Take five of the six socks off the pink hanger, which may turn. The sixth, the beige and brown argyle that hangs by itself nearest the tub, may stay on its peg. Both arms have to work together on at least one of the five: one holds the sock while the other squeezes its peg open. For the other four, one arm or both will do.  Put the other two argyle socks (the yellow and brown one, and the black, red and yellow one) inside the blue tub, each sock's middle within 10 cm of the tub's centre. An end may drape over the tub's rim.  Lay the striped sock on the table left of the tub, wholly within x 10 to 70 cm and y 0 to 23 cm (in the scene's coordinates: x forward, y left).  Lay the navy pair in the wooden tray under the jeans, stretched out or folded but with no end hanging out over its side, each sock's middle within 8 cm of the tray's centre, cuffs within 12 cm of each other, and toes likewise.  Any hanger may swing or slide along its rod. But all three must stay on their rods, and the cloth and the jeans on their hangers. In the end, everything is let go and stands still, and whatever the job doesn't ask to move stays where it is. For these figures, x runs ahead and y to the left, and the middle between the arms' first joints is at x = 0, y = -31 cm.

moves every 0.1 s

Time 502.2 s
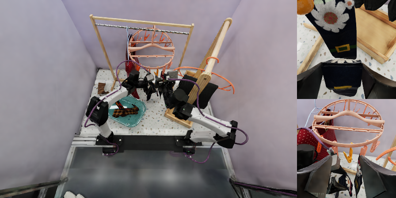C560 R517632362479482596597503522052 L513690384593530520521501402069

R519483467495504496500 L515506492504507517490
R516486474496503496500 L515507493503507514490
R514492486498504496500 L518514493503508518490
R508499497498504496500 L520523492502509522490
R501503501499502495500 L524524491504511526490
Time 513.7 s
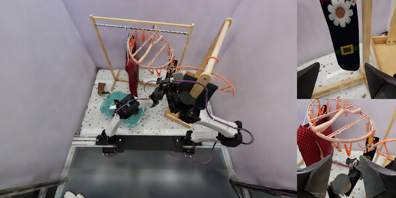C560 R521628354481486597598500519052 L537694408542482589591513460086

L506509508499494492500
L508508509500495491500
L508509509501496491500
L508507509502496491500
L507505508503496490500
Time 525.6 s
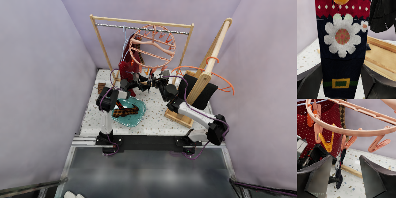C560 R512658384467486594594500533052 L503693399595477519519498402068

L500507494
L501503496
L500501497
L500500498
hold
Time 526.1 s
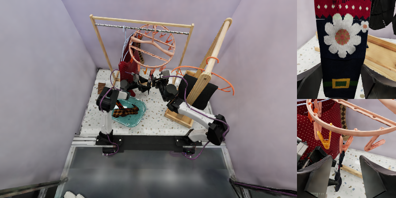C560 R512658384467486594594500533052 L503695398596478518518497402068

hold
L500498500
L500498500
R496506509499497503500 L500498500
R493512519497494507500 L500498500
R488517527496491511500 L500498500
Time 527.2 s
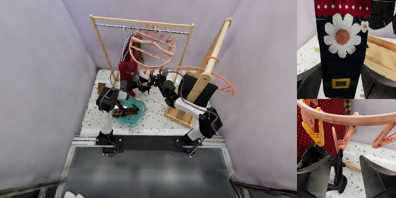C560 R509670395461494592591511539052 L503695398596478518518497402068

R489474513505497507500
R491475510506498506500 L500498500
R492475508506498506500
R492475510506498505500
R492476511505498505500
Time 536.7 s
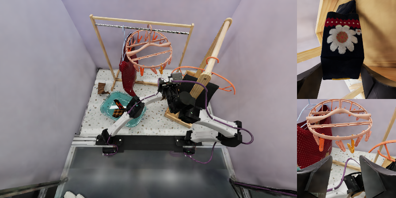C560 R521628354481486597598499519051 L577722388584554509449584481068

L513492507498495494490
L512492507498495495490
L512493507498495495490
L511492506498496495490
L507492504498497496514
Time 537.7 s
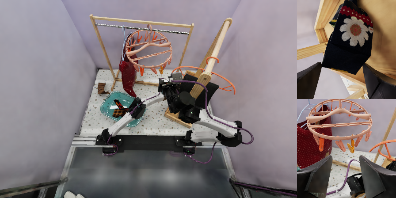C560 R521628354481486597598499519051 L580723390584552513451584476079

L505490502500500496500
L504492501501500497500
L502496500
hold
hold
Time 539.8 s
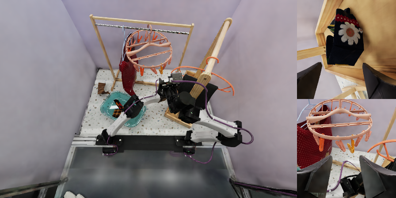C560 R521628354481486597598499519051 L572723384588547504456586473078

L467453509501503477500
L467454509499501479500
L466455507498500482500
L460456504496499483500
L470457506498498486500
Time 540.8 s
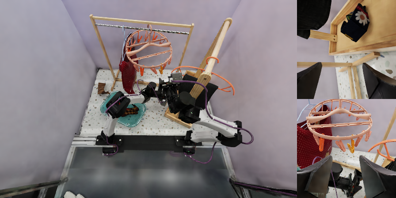C560 R521628354481486597598499519051 L545707382597523504481587455078

L475468496486490495500
L483477499490492497500
L478480497486489498500
L472481493482487500500
L474486495484488500500
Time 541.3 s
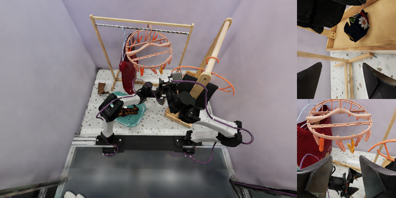C560 R521628354481486597598499519051 L538699377597521508487579441078

L482486501489490500500
L490494508494493500500
L492506509495494502500
L493506509496495502500
L493505508497495502500
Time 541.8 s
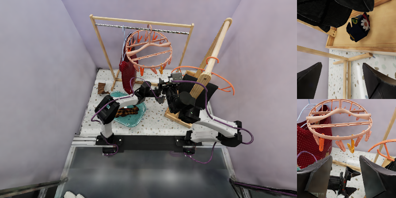C560 R521628354481486597598499519051 L536695376597520510491576436078

L494504508498496502500
L495503507499497501500
L496501505
L499499502
hold
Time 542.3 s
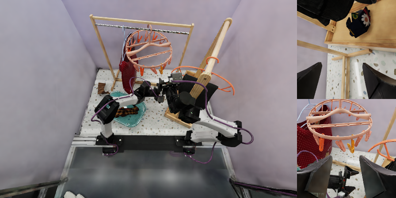C560 R521628354481486597598499519051 L534696378597522513492575434078

hold
hold
hold
hold
hold
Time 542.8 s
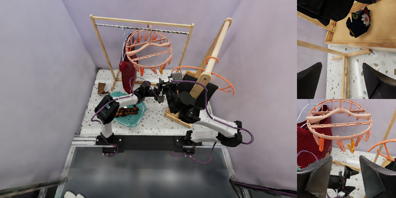C560 R521628354481486597598499519051 L534696378597522514492575434078

hold
hold
hold
hold
hold
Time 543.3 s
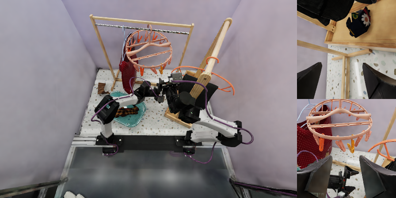C560 R521628354481486597598499519051 L534696378597522514492575434078

hold
hold
hold
hold
hold
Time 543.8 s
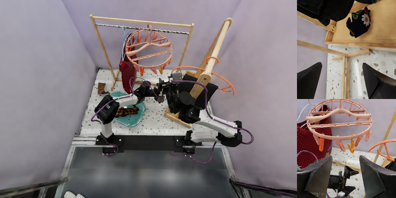C560 R521628354481486597598499519051 L534696378597522514492575434078

done
